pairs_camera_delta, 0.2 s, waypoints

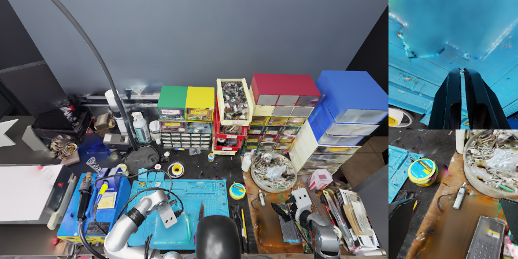R 340 277 781, -34 -18 92, 93 -23 30, 82. L -133 345 866, -4 57 82, -86 40 -32, 4. Camera 935, 0 -65 -76

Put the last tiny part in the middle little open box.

R: position x=+0 y=+0 z=+0 rotation rx=+0.0 ry=+0.0 rz=-0.1 | L: position x=-33 y=-43 z=+36 rotation rx=+7.0 ry=-7.6 rz=-7.8 grip=-4
